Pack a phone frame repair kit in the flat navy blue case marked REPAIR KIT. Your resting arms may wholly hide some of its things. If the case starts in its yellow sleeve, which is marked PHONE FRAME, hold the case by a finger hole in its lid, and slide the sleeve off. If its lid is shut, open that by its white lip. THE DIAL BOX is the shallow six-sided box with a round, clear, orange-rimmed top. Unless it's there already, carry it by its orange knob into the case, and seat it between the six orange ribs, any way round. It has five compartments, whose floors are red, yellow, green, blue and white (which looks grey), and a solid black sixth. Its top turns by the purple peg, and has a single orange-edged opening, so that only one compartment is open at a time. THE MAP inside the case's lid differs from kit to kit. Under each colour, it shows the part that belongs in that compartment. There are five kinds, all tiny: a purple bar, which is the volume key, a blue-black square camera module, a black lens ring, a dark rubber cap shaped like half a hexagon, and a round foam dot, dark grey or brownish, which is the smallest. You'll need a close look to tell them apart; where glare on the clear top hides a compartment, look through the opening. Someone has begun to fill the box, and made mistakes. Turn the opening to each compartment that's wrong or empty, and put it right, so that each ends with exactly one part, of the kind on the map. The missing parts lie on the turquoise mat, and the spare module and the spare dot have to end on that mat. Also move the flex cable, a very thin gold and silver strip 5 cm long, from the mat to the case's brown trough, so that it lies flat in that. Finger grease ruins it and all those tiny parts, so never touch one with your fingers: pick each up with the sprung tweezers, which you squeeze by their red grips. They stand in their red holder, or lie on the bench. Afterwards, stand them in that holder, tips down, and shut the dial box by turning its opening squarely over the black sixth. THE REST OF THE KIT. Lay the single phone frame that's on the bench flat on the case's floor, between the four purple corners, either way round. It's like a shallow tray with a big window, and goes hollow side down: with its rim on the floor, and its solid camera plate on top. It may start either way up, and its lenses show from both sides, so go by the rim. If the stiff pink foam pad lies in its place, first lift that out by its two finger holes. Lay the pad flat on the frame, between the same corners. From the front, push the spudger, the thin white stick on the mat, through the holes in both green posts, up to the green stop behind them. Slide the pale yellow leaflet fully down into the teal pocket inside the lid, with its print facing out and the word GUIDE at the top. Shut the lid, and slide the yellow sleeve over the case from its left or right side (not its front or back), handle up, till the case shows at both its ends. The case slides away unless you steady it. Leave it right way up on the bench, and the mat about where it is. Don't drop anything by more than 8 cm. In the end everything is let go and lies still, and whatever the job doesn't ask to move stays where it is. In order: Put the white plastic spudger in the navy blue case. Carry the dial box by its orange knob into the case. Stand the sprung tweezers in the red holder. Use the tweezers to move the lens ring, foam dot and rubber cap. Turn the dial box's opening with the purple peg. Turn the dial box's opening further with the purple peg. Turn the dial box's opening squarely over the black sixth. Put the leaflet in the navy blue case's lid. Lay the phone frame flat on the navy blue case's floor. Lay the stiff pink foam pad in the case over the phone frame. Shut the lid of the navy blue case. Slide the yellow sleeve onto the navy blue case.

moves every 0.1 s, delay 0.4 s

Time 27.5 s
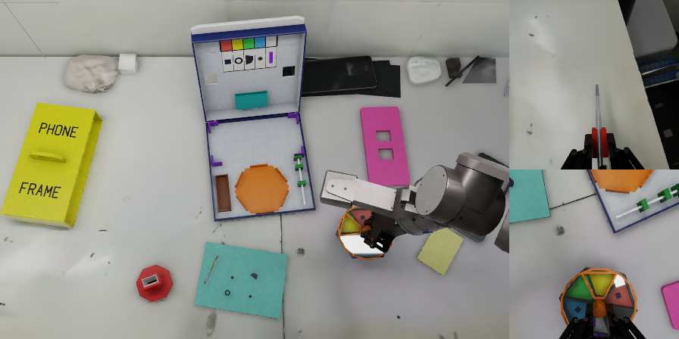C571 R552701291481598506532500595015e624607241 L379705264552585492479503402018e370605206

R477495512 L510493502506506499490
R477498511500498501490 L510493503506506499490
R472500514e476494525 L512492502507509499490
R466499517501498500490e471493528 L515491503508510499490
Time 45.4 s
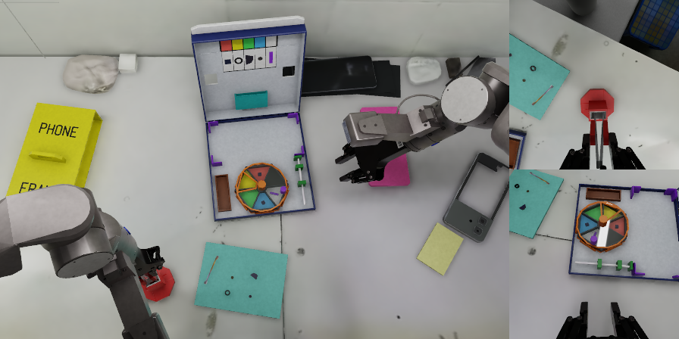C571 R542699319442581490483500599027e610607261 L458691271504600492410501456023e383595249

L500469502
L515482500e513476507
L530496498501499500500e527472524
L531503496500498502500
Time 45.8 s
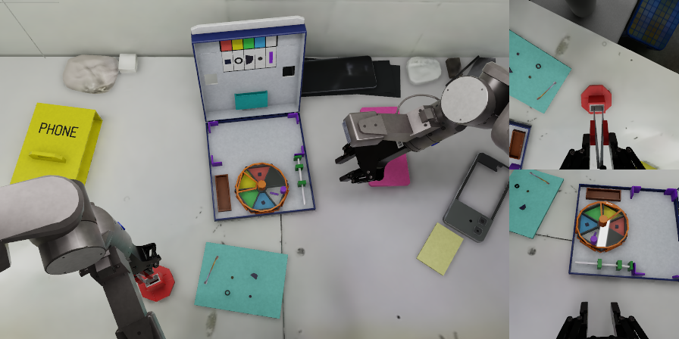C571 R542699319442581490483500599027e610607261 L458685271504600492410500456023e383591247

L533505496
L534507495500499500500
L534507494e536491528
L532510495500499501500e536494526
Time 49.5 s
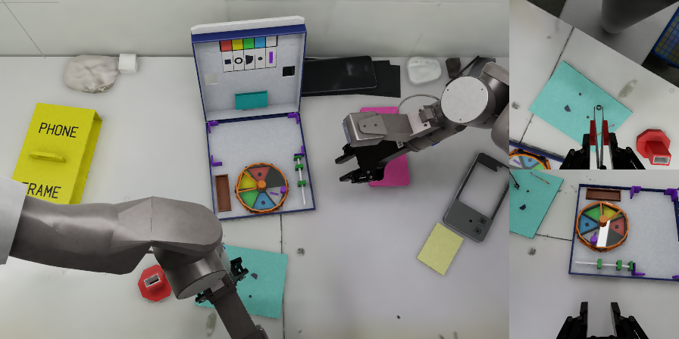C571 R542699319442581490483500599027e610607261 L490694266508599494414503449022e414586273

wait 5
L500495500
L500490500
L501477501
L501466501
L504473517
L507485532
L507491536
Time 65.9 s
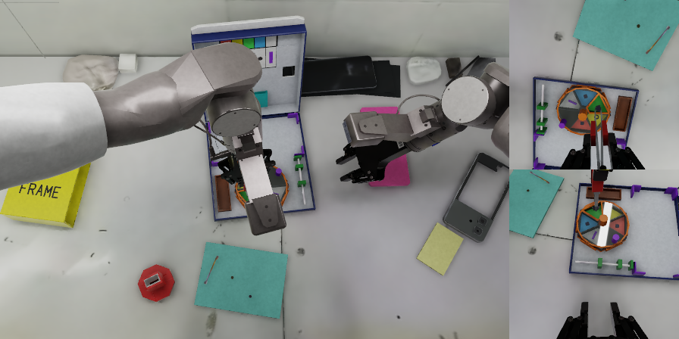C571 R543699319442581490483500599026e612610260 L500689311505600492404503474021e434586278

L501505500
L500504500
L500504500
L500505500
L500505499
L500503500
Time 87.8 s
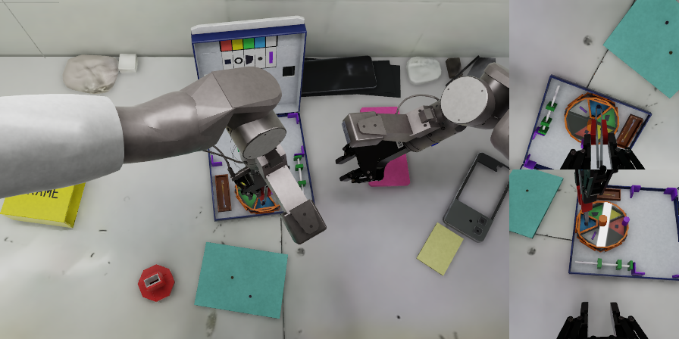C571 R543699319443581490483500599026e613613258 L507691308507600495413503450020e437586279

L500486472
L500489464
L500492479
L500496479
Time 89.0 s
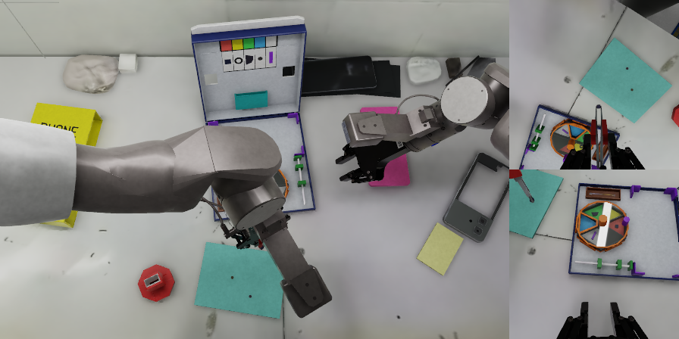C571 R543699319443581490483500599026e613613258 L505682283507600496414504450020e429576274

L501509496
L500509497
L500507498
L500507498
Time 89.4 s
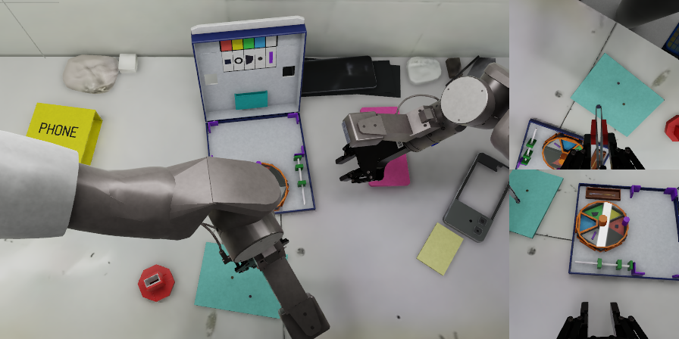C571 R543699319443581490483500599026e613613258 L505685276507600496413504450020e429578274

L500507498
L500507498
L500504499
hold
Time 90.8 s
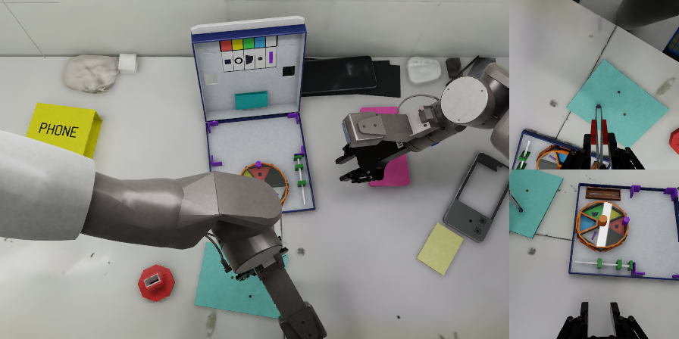C571 R543699319443581490483500599026e613613258 L505692274507600496413504450020e431582276

L500500501500500500496
L500500501500500500488
L500500500500500500492
hold
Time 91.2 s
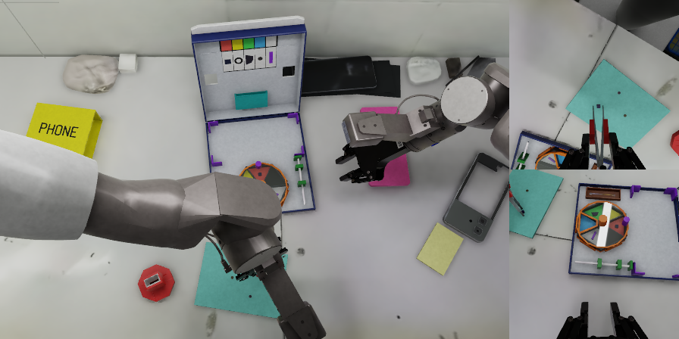C571 R543699319443581490483500599026e613613258 L505693274507600496413504450024e431583277

hold
hold
hold
hold
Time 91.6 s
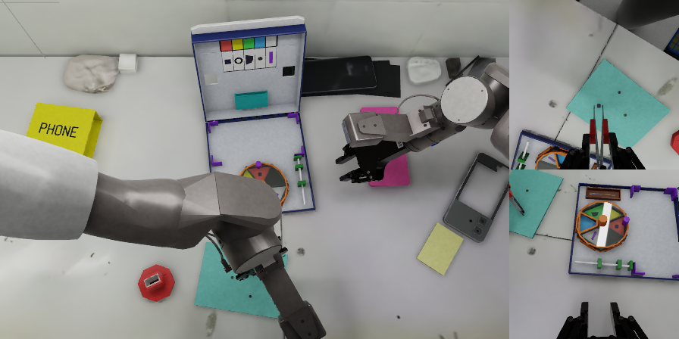C571 R543699319443581490483500599026e613613258 L505693274507600496413504450023e431582277

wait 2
L500495500
L500490500
L501477501
L501467501
L497479491
L492495482
L490503478
L492502483
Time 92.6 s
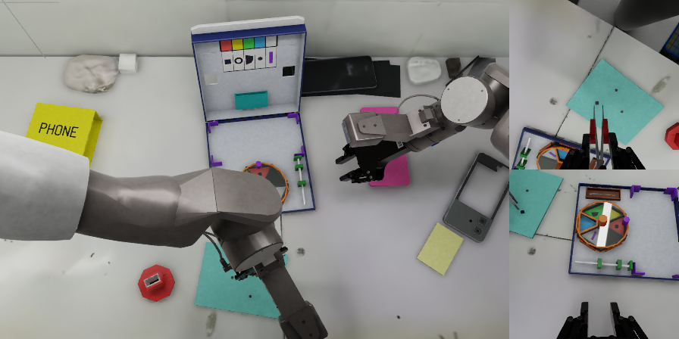C571 R543699319443581490483500599026e613613258 L505687274507600495413503450023e429580275

L494501488
L497504494e498507503
L499507498e500509504
L499508497
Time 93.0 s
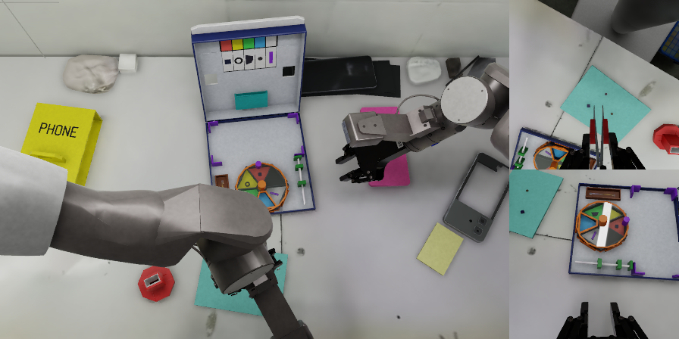C571 R543699319443581490483500599026e613613258 L502685267507600496413504450023e426577273

L499507499
L499507499
L499508499
L499507499
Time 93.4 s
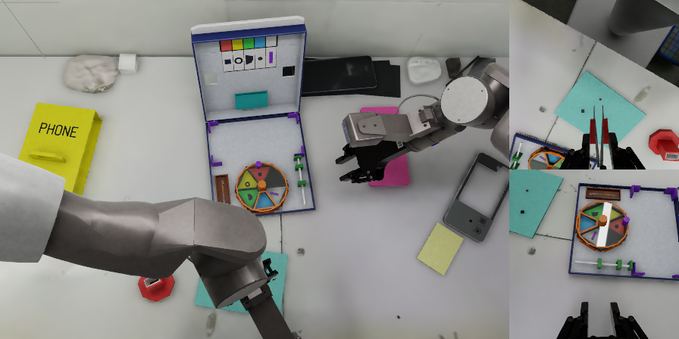C571 R543699319443581490483500599026e613613258 L501687265507600496413504451023e425579274

L499504499
hold
hold
hold
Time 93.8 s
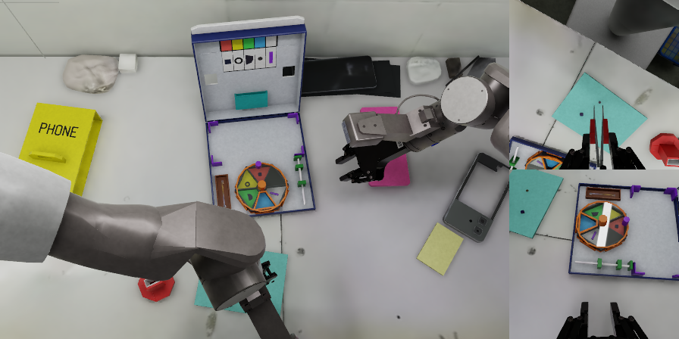C571 R543699319443581490483500599026e613613258 L501690264507600496413505450023e426581275

L500503500500500501500
L500506500
L500507501
L500506501
L500505501
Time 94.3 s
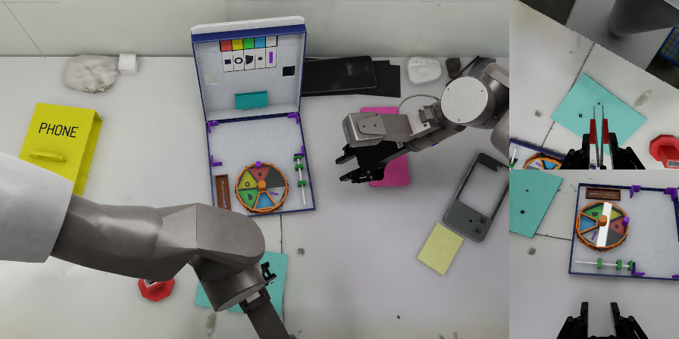C571 R543699319443581490483500599026e613613258 L501691264507600496413504450023e426581275

L500504501
L500503501
L500503500
L499502500
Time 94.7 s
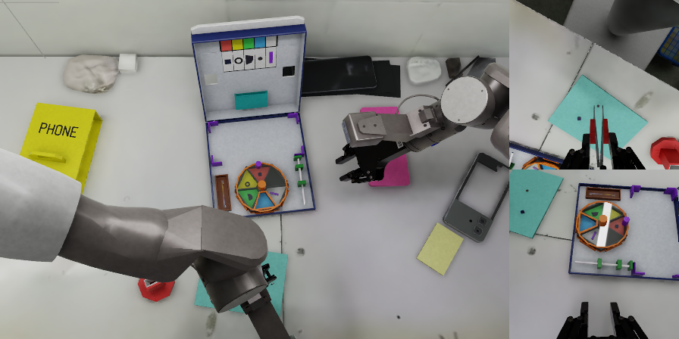C571 R543699319443581490483500599026e613613258 L501693264506600496413504451023e427582276

hold
hold
hold
hold
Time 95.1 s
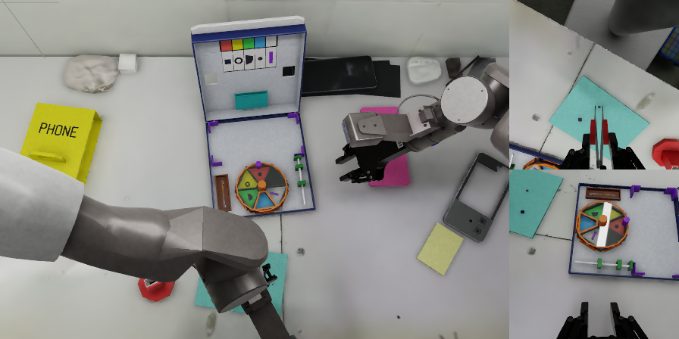C571 R543699319443581490483500599026e613613258 L501694264507600496413504451022e428583276

L499501500499499501489
L499501500499499501489
L499501500500500501490
L499501499500500500490
L499500499500500500490
hold
L499500500500500500492
L499500500500500500492
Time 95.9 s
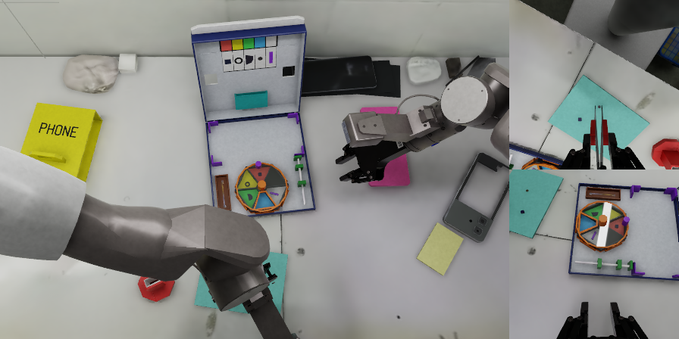C571 R543699319443581490483500599026e613613258 L501694264506600496413503450021e428583276

L499500500500500500492
L500495500
L500490500
L502477501
L503466501
L506472517
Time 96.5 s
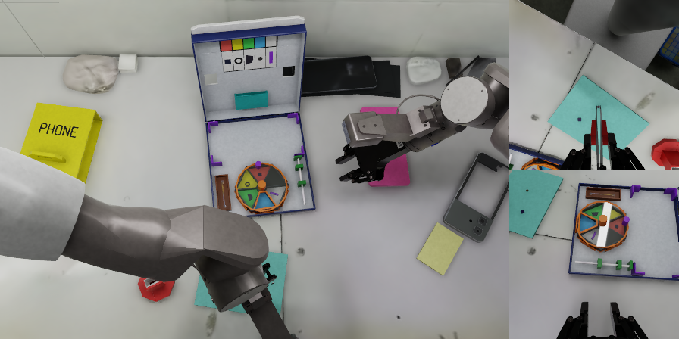C571 R543699319443581490483500599026e613613258 L500694264506600496413503450020e428583276

L508483532
L508489538
L507491537
L507492537502500500490
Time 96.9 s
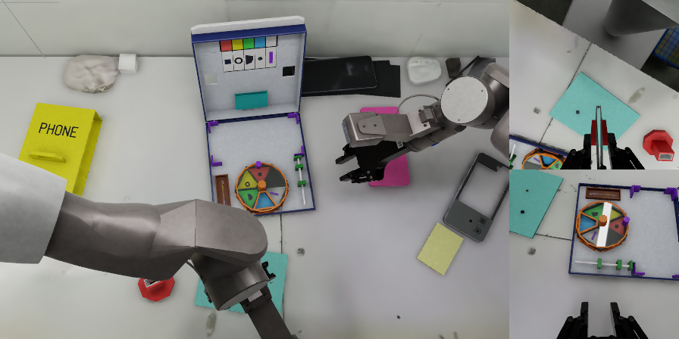C571 R543699319443581490483500599026e613613258 L500686264505600495413502450020e425579274

L507492536
L507495536e507507505
L507499538e508509507
L508501535
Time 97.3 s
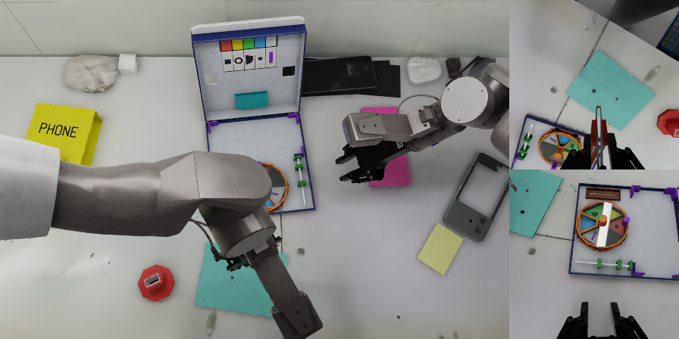C571 R543699319443581490483500599026e613613258 L502682276506600495413503450020e425577273

L507503533
L506505529
L505505525
L505504520
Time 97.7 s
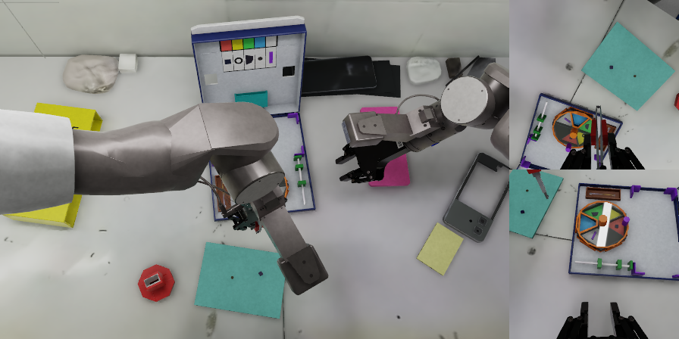C571 R543699319443581490483500599026e613613258 L505681293505600497413503450020e429579275

L504503515
L503505508
L502507504e506500501
L503507502e506499501
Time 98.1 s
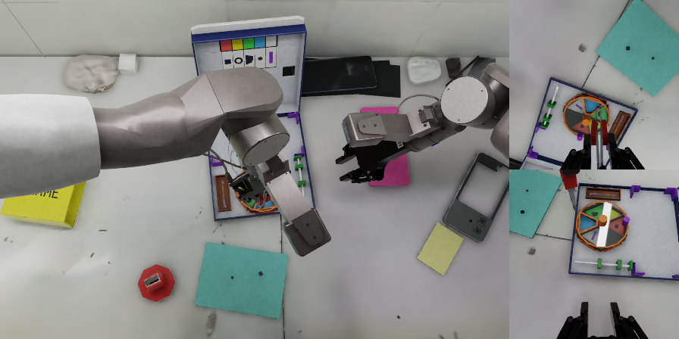C571 R543699319443581490483500599026e613613258 L506683304505600497413503450020e433583277

L502505503
L502505503
L502506503
L503505502
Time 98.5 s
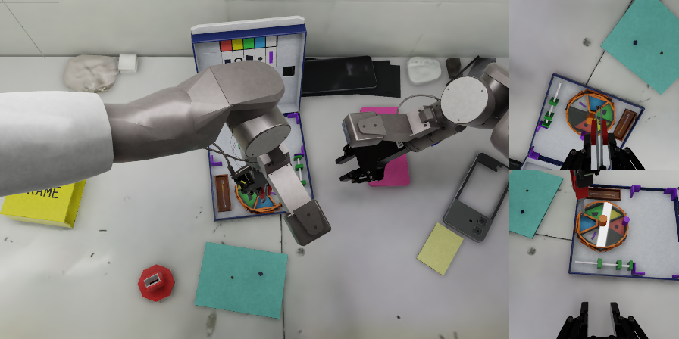C571 R543699319443581490483500599026e613613258 L507686306505600497413503450020e435584278

L503502501
L502499501
L502498502
L502498501
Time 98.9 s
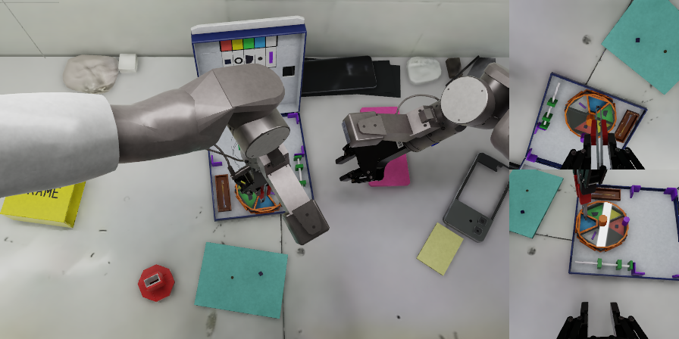C571 R543699319443581490483500599026e613613258 L507688307505600497413503450020e436585278

L502498501
L502498501
L502498501
L502499501
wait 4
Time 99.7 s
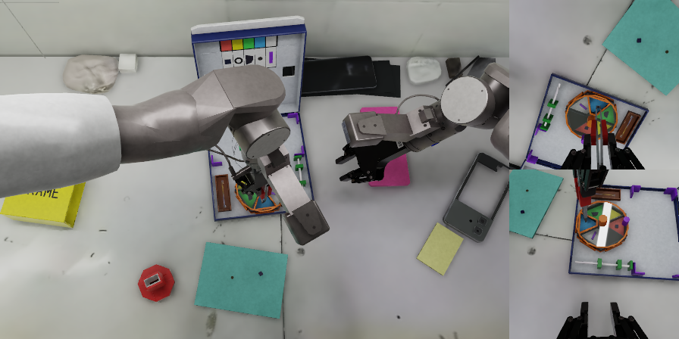C571 R543699319443581490483500599026e613613258 L507689307505600497413503450020e436586279

L500502499
L499504499
L499507498
L499508498
L499506499
L499505500
L499504500
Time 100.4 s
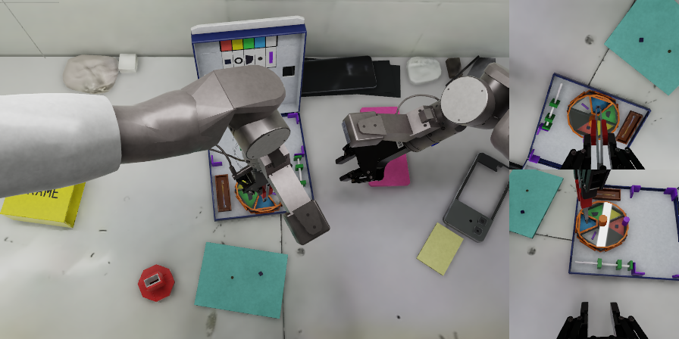C571 R543699319443581490483500599026e613613258 L508689308506600497413504450020e436586279

L499503499499499500514
L499502499
L499501500499500500496
L498501500500500501489
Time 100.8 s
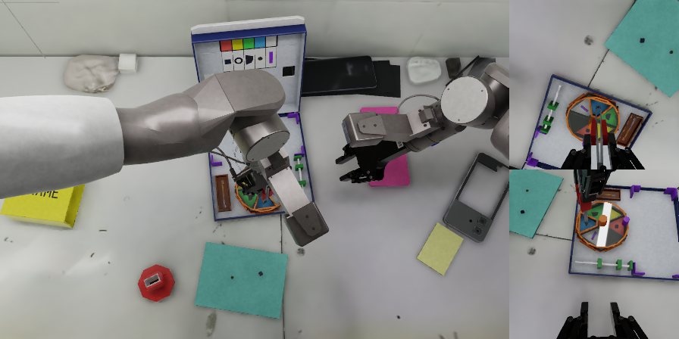C571 R543699319443581490483500599026e613613258 L508691308506600497413504451020e436587279

L498501499500499501493
hold
hold
hold
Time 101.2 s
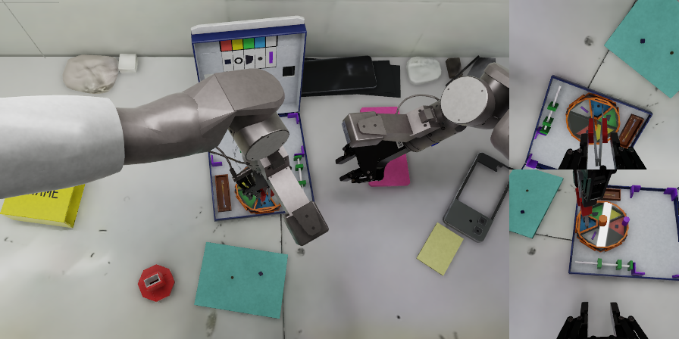C571 R543699319443581490483500599026e613613258 L508692307506600496413504450028e436587279

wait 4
L500498500
L500495500
L501489501
L502484502
L502478503
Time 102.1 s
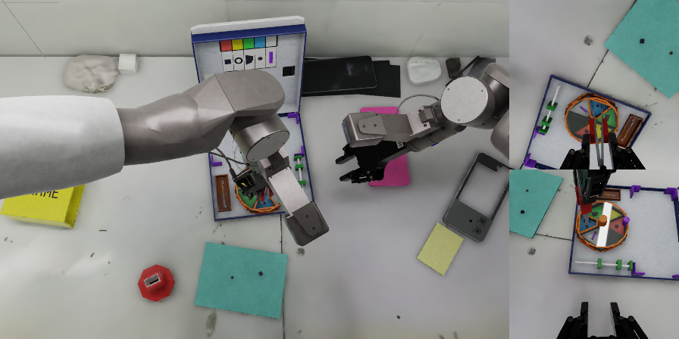C571 R543699319443581490483500599026e613613258 L507692307506600496414503450023e436587279

L502474502
R486501503 L492478494501501499500
R472502505 L480485485500502499500
R466502503 L476489483
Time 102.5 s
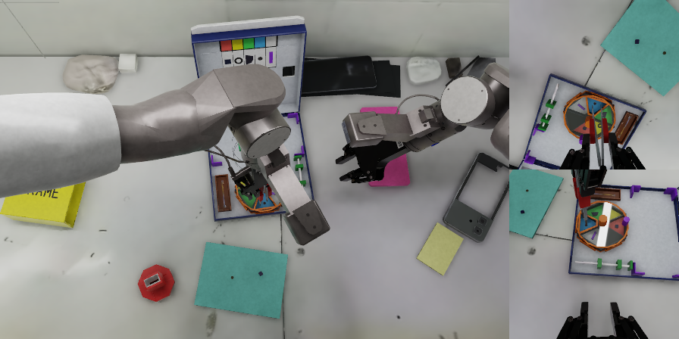C571 R543699319443581490483500599026e612613259 L507688307505600496414502449023e435585278

R467503503 L476490483500501500500
R466503504 L474490482
R467502504 L475490483501501500500e479483484
R467503503 L476492483501502500500e480484483
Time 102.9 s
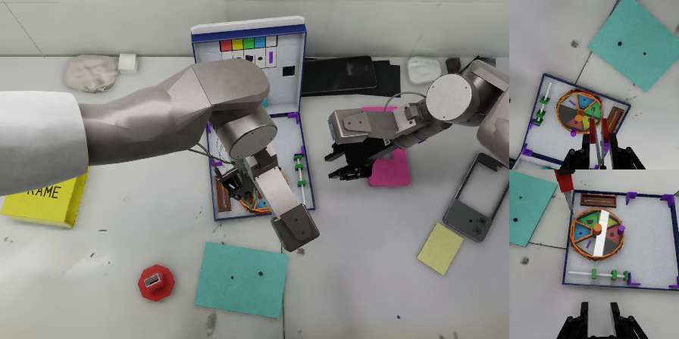C571 R536699320443582491484500599026e609613261 L501681302505600495413501451023e429580275

R466503504 L474493482
R467503503 L475495483500501500500
R467503504 L475497482
R465503504 L474498480500502500500
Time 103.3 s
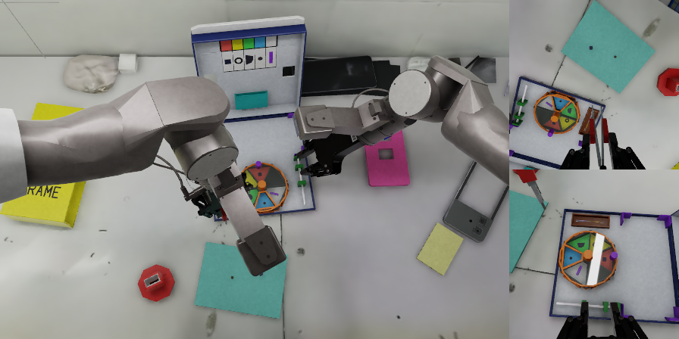C571 R523700322443581491483500599026e603614267 L490678294504600494412501452023e419575270

R467503504 L475498481
R481502501e488509505 L475500482
R494501500e497507500 L475502482501501499500
L478503483e471512481
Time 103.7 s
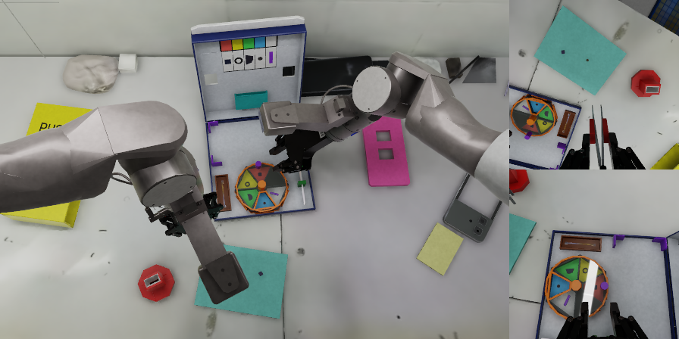C571 R510701325443582491483500599026e595616272 L479677286502600494411499454023e409572263

L488501490e479512488
L491501491500501499500
L489501492
L489501492
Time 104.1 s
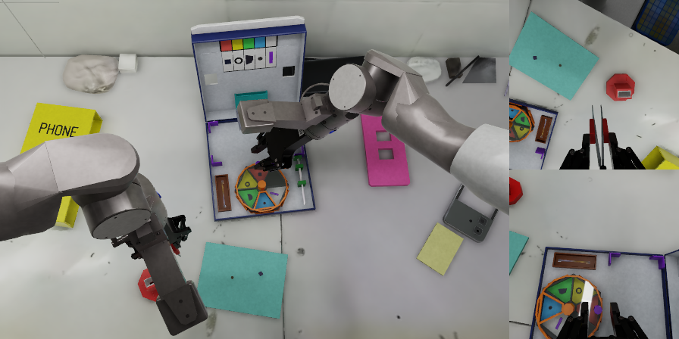C571 R503701325443581490483500599026e591618274 L469678279502600494411499455023e400572256

L492501494
L494500496e487512492
L495500497e488513493
L497500497
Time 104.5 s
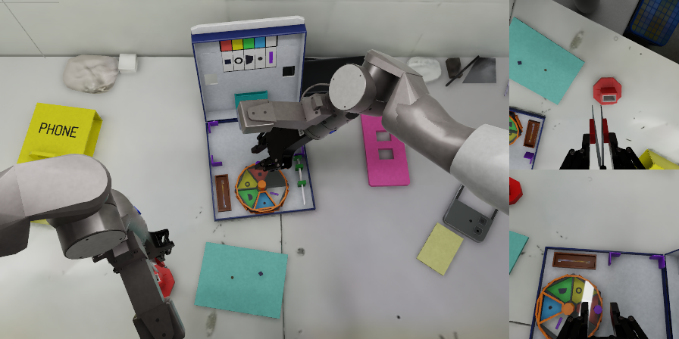C571 R504701325443581490483500599026e591618274 L462679274502600494410499456023e392577251

L496500498
L495500498
L496500498
hold
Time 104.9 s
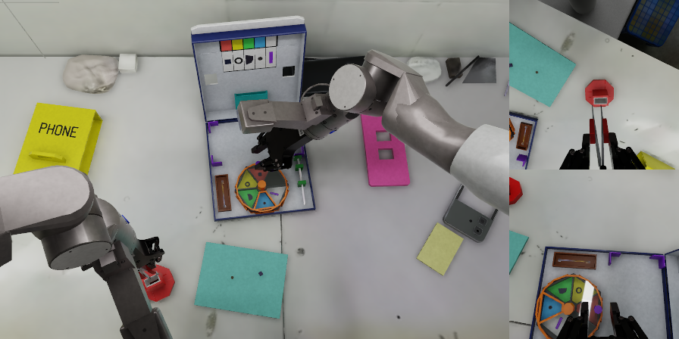C571 R504701325443581490483500599026e591618274 L459680272502600494410499456023e388580248

L501499502e497505499
L501499503e498505500
L502499503
L501499502
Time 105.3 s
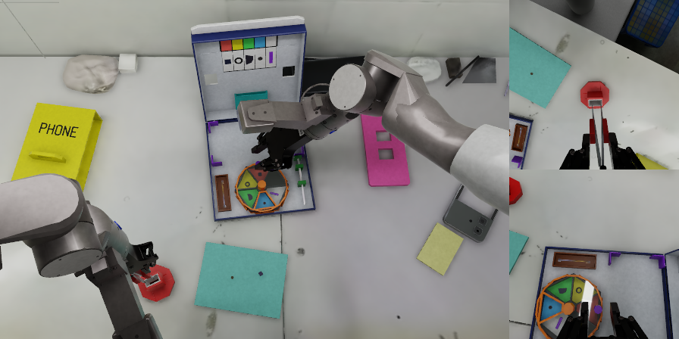C571 R504701325443581490483500599026e591618274 L457680270502600494410499456023e386581245

hold
hold
hold
hold
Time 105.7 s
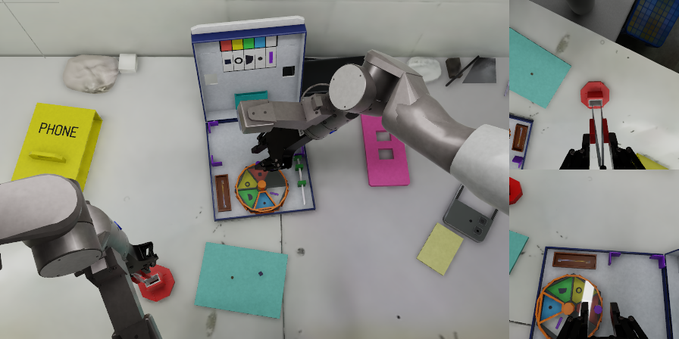C571 R504701325443581490483500599026e591618274 L457680270503600494410500456023e385582245

hold
R500508500 L500501500500501501488
R500514500 L500503500500501501488
R498515499 L500503499500500501491
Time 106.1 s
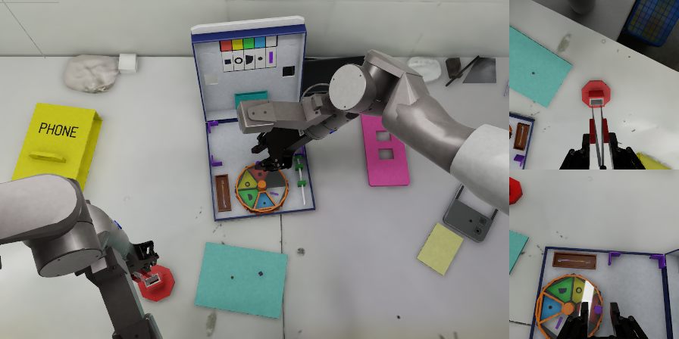C571 R504701325443581490483500599026e591619274 L458680271503600494410500456023e385582245

R498512498 L501503499500500501493
R499508499 L501502499500501501493
R499506499 L501503499500501500493
R498505500 L501505500
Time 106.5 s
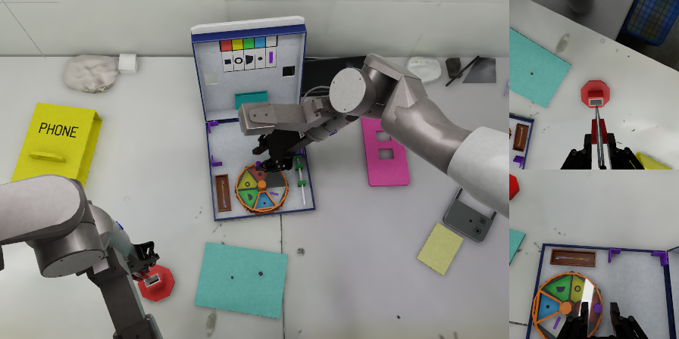C571 R504704326443581490483500599026e590620274 L458681271502600495410499457019e385582246

R498503499 L500506499
L500506499
L500505499
L500504499e498507503
